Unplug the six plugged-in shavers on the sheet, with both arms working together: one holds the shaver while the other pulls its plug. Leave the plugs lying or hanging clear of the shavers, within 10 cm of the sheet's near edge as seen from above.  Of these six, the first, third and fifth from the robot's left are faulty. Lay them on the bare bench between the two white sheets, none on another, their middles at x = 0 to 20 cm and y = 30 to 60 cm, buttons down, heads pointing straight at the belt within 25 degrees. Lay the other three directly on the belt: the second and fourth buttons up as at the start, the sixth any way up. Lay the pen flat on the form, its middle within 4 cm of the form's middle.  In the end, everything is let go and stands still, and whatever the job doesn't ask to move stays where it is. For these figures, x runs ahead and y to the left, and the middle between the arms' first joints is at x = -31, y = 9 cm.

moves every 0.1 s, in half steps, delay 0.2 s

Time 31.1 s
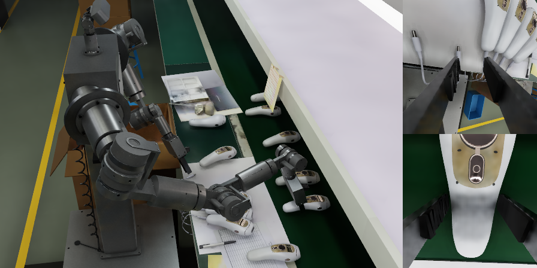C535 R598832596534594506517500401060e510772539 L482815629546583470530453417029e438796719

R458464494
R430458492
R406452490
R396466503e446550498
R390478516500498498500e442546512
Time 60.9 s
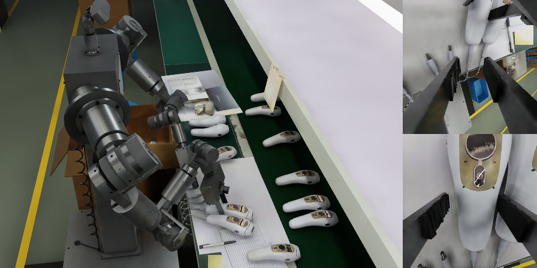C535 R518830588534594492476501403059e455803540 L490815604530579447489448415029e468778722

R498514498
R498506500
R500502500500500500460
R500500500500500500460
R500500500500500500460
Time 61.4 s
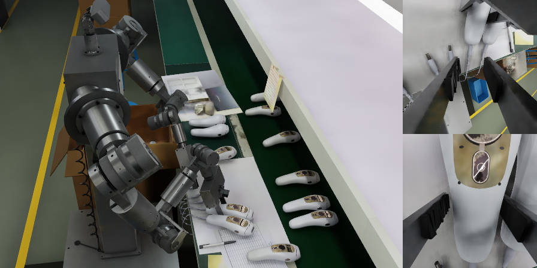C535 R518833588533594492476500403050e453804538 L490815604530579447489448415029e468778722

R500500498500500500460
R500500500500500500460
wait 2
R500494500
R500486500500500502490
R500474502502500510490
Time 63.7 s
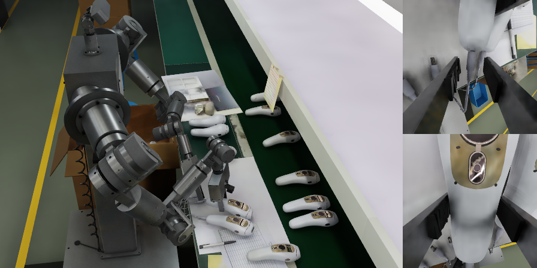C535 R518827589514599497476500403050e462799546 L497824594530579446488447416028e466777715

L500504498
L500500500500500500472
L500500500500500500472
L500500500500500500491
L500500500500500500491
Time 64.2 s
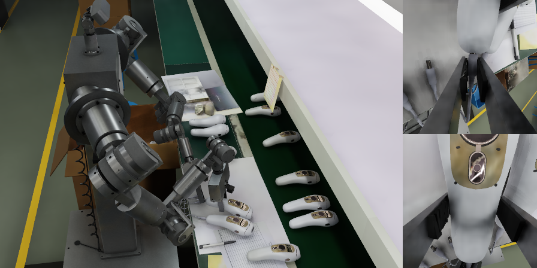C535 R518827589514599497476500403050e462799546 L497825593530579446488447416010e466777714

L500500500500500500491
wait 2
L498500500
L494500501
L481496505
L471494508
L479498507500500500495
L485498504500500500492
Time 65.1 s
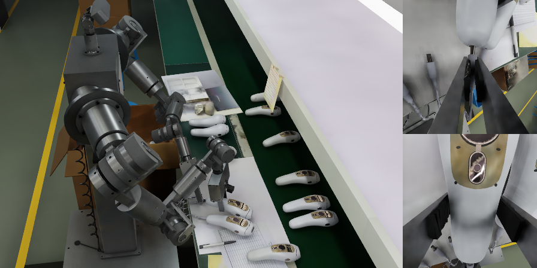C535 R518827589514599497476500403051e462799546 L493824594530579446488447416009e465777715

L494498501500500500492
L498500500500500500492e508494503
hold
hold
hold
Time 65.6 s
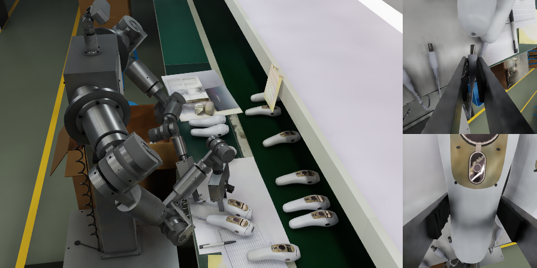C535 R518827589514599497476500403051e462799546 L491824595530579446488447416009e465778715

hold
R504496501
R506492501 L500502500
R518476503 L502512500
R530460504 L502520500
R537448508506498501490 L500530500
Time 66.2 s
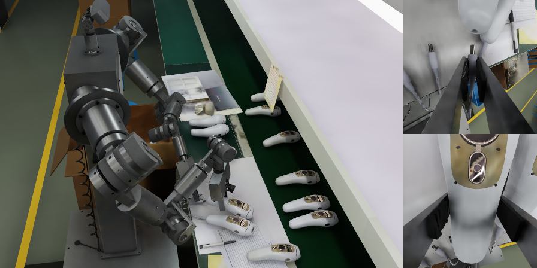C535 R520824589514599496476500403051e465797547 L492825595530579446488447416009e465778716

R541442508510498499490 L502536500
R532442515529498494490 L502524502
R521440523548496491490 L500512502
R508444527558494490490 L500506500500500500520
R499446536564494489490 L500502500500500500520
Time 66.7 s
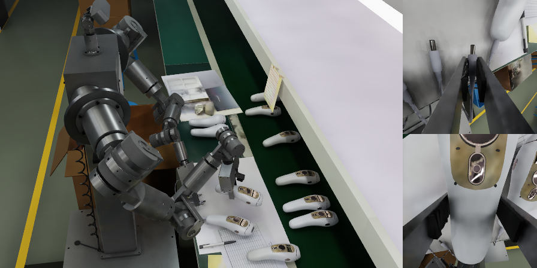C535 R529808593517597519479523405051e469795548 L492832595530579446488447416009e463780716

R492460539566494492490 L500500500500500500505
R490474539568494492490
R491488535568494492490 L499482510
R491500535566492492490 L497464520
R490504525566494492490 L498438542484500502500
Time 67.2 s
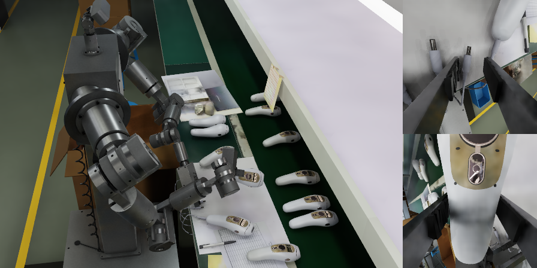C535 R528797604523561576491579439051e450800544 L492830596530579446488447416029e464781721

R491502517568494492490e425510471 L499416563471500504500
R495502507558494492490e457506475 L527414577454500507500
R496504499549494495490 L553408579436500511500
R498502500531496496490 L587424569432500510500
R500502500514500498490 L612434551432500510500e486502611
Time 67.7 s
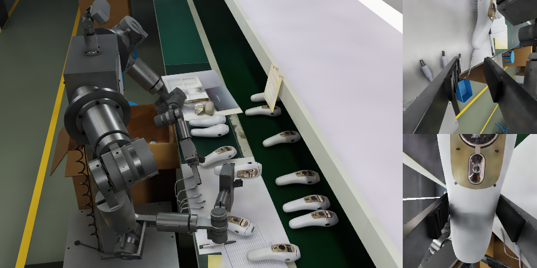C535 R527796609520504598502600495051e433803539 L496807611526554420491419442029e466784745

R500500500506500499490 L620462538438498511540e526466571
Re500506486 L606486520446498510540
Re500506484 L570498516471498504525
L558504517486498500511
L565500512481500503500
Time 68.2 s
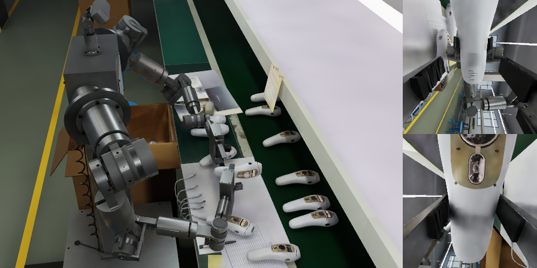C535 R527796609519498598503600501051e432803538 L522796619523507403499400492077e473777765

L544502506492502501500
L516502500
L504500501
hold
hold
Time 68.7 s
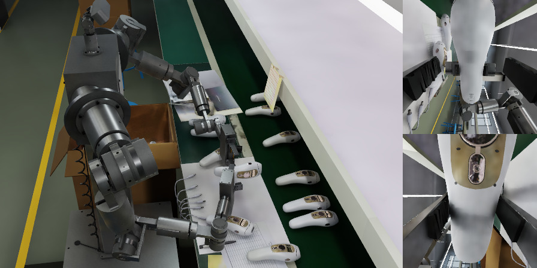C535 R527796609519498598503600501051e432803538 L531796621523500403500400500079e480769762

hold
L504498484500498500500
L506498471
L511498441502498498500
L518498416502496498500
L511496437
L503498466
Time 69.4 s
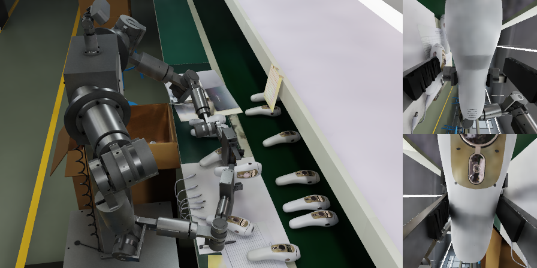C535 R527796609519498598503600501051e432804537 L535796609525501403499400499079e481769754

Re500504486 L502500484
Re500506486 L501500494
L500498498500500500460
L500498500500500500460
L500498500500500500460
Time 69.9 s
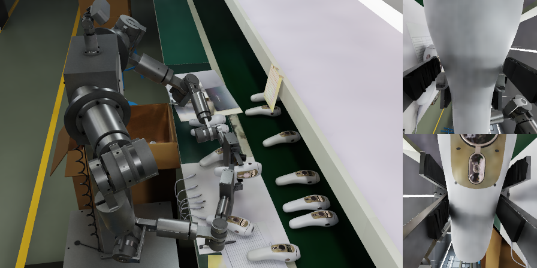C535 R527796609519498598504600501051e432804536 L535796604525501403499400499064e481769746

L500498500500500500460
L500498500500500500460
hold
hold
R500500500500500500514
R500500500500500500508
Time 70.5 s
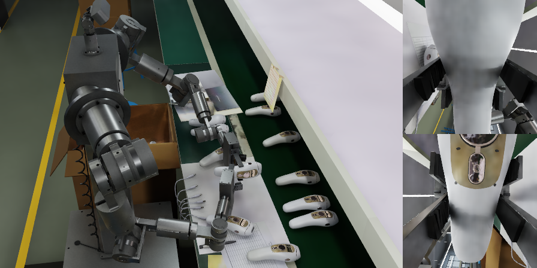C535 R527796609519498598503600501051e432804536 L535796604525501403499400499064e481769746

hold
hold
hold
hold
hold
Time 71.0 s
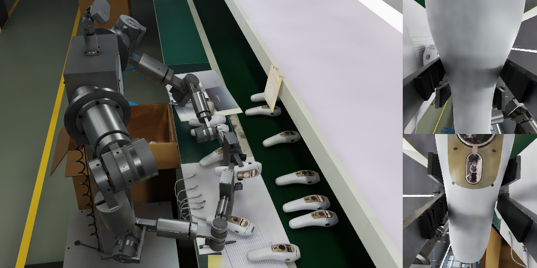C535 R527796609519498598503600501059e432804535 L535796604525501403499400499064e481769747

R500500498
R499500494 L500502502
R496500475 L497502524
R494500459 L494500544
R495502463496502501500 L491500577506500501490
R496504471492502503500 L485502605514500502490
R515504480475508504500 L485506617532498503490
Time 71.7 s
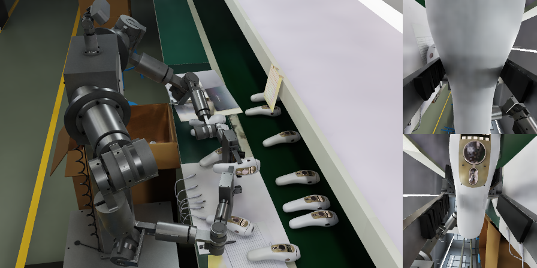C535 R526796602520500598503600500059e432805532 L533796614525503403500400497064e480769758

R532504487459514506500 L482512621546496505490
R551504481448516507500 L478516620552496506490
R571508472442516508500 L473526617558498506490
R562514467443518506500 L475528618556498504490
R550522465441518505500 L475532618556498504490
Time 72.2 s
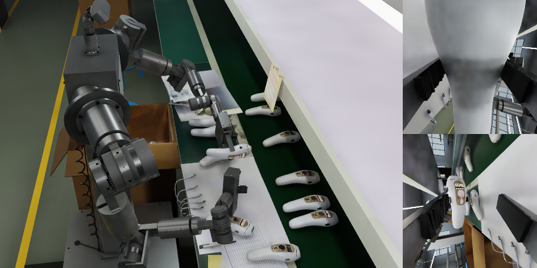C535 R536799596529541587492591460059e441806529 L526802647525547416506412453064e476764784

R524526463440518507500 L473534615558498506490
R504526458442518508500 L475532616558498505490e513468508
R484528457442518508500 L475530616558498505490e511484496
R470528455440518507500 L470530611556498506490
R444528453440516507500 L472524611556498506490
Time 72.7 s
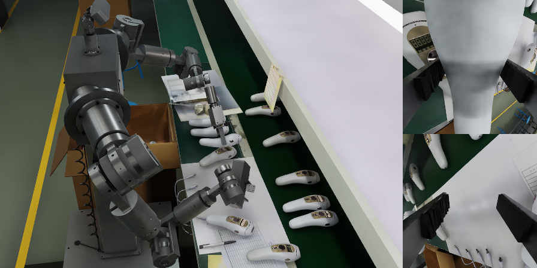C535 R540808584536583542474552419059e461804531 L518813681523587457512454412065e481752791

R424528450442516508500 L474520609556498506490
R427524457452514507500 L482532584542498504490e502522474
R434518466461512504500 L485548560530500502490e487548478
R460512480477506503500 L485564530516500502490
R484504496492500501500e507500497 L497564508
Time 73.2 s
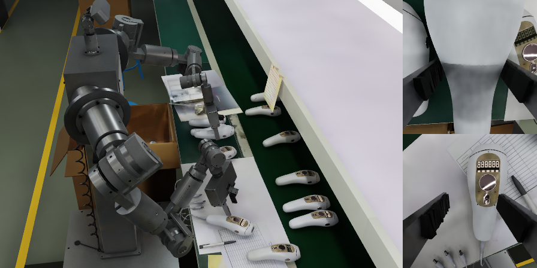C535 R522816570532594489458504410059e465802535 L512822708518598501515498401065e484751786

R494502497 L497546504
L498526502e485532494
L498514502e485530494
L496508499
L500502500502500500514
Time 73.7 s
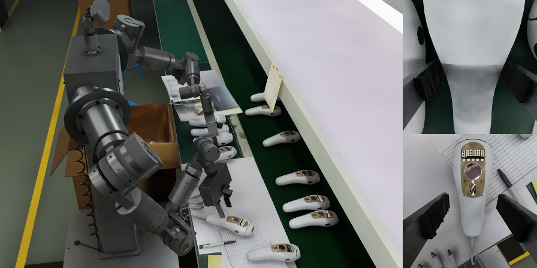C535 R520817570531594486458500409059e465802535 L512833709518598502515500401064e480758785

L500500500502500500510
hold
hold
hold
hold
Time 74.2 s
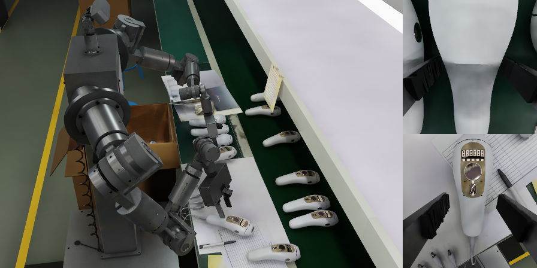C535 R520817570531594486458500409059e464803535 L511833708518598503515500401075e480758784

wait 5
R498504502 L500490500
R496510501 L500482500
R492528501 L500452498
R490544502500498502500 L500424498
R494544501 L500430484496502499500e504502484
R498538500 L496442469494504499500e502516474
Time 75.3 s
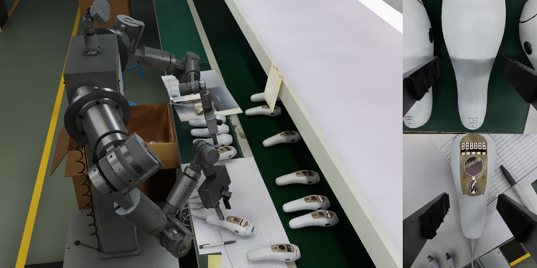C535 R519823570531594486458501409058e461804533 L511823709518598504515501401075e482757783

R498532498 L484470431490506499460
R498528498 L480490402486508496460
R498524500 L474500389484510496481e496544431
R498522500 L473500381482510495491e487554421
R498514500 L467502378482510495500
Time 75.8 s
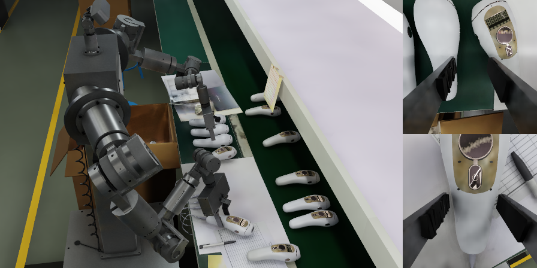C535 R518831570531594486458500409058e456806529 L508815688521597492509490401033e484760772

R498506500 L469502378482510495500
R500502500500500500460 L471500379482510495500
R500500500500500500460 L471500381484510496500e474542417
R500500500500500500460 L471500381484510496500e466546416
R500500500500500500460 L467502378482510497500
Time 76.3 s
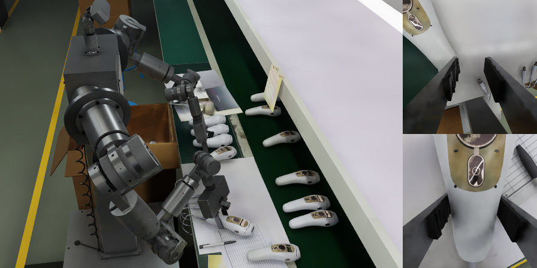C535 R518833570531594486458500409051e455806529 L501815655524593474499473404031e481769751

R500494500500500500460 L469502380482510495500
R500486500 L471500381483510493500
R501472504505500509490 L479500382484510496500e468518429
R502462510508500517490 L485500383484510496500e464518428
R504474513509500522490 L495500384482510495500
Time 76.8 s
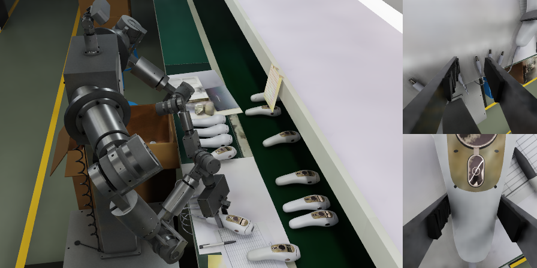C535 R518830570527595487458500409051e457805530 L494815621525586456488458410031e474774731

R506488513513500524490 L507502386484510496500
R505494507508500513490 L511500399486510496500
R502498502 L511498413486508496500
L508500445492504497500e485498467
Re509500493 L504500474496504497500
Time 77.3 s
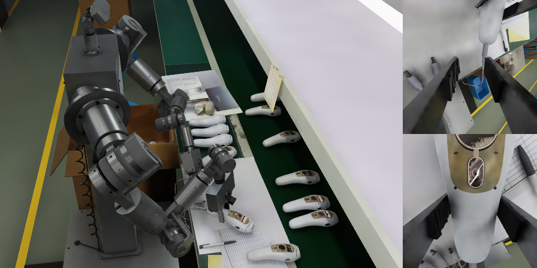C535 R519826573513599494458500409051e464802535 L495815591524577441479445419030e469774716

Re509500493 L500500488
hold
hold
hold
hold
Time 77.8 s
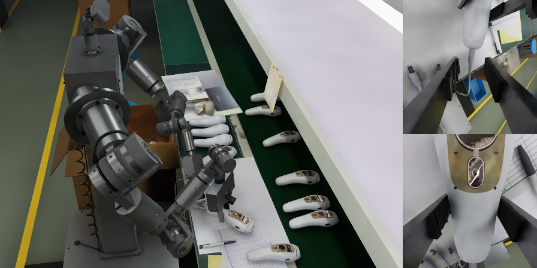C535 R519826573513599494458500409051e465802535 L496815588524576439477444421030e467774713

hold
hold
hold
L501508494
L502516488
L506532475
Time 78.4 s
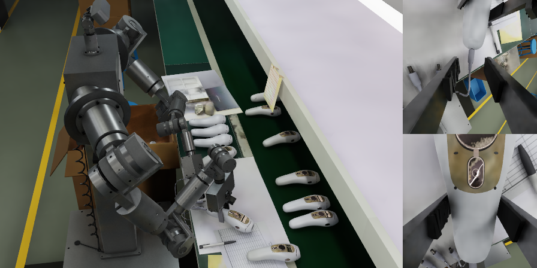C535 R519826573513599494458500409051e465802535 L496816587524576439477444421030e467774711

L509548463502500502500
L506534475
L504518486
L503510492
L501502496
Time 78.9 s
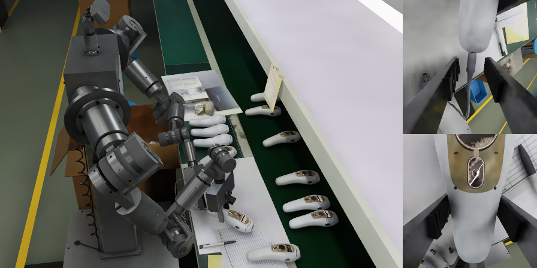C535 R519826573513599494458500409051e465802535 L498825581523576440477444420030e465773706

L500500498500500500470e512490502
L500500500500500500470e512490504
L504500503500498498491
L502500500500498500491
L500500500500500502491
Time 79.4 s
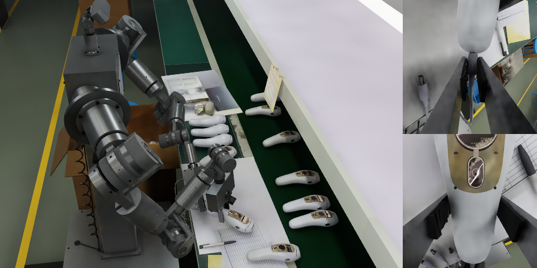C535 R519826573513599494458500409051e465802535 L498825580524576440477444420010e465772706

hold
hold
L498500502
L495500503
L485498508
